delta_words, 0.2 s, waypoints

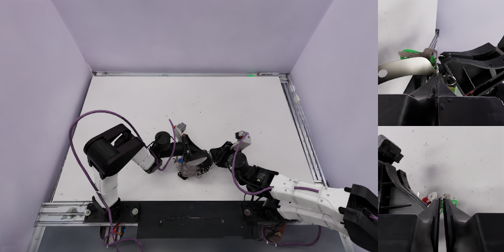R 105 741 331, -35 38 85, 82 57 8, 3. L 65 754 324, 96 18 21, 16 -98 10, 1. Camera 854, 0 86 52, 100 0 0

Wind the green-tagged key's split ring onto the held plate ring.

R right 1 away 1 cw 1 close 3 L left 2 down 5 near 4 tipnear 1 cw 1 tipleft 1 close 1
